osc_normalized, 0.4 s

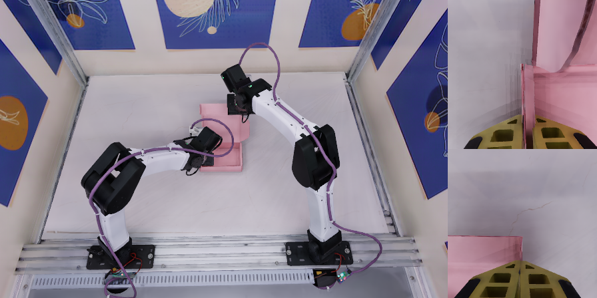R 468 -81 148, 53 -1 -85, -2 -100 0, 0. L 347 67 27, 54 -3 -84, -2 -100 2, 6. Camera -179 -11 955, 51 -1 -86, -2 -100 0

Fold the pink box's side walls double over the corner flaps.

[-0.002, 0.001, -0.002, 0.007, 0.005, -0.015, 0.49, -0.001, -0.003, 0.000, 0.001, 0.001, 0.000, 1.00]
